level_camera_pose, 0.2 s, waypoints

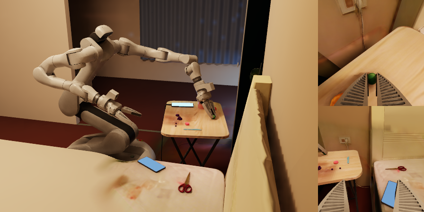R -136 669 1619, 88 36 -32, -34 -1 -94, 119. L 348 734 1830, 38 83 -41, -73 0 -68, 20. Camera 880, 0 34 94, 100 0 0
R466667655588536468466499406119 L587684708538583459427500432020

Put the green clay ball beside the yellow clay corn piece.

L587683707538583459427500432046
